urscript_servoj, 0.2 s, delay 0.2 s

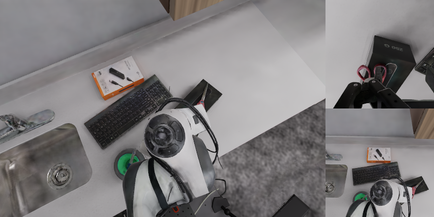R joints -10 -18 -20 -150 -28 148 46, 417 -255 149, 19 -28 -94, 81 58 -1, 64. Camera 302 -132 776, 28 -15 -95, -48 -88 0
servoj([-0.1726, -0.3206, -0.3531, -2.6098, -0.4950, 2.5901, 0.8098])
rq_move(55)

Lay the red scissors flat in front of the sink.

servoj([-0.0865, -0.0276, -0.5914, -2.2715, -0.0645, 2.4202, 0.2634])
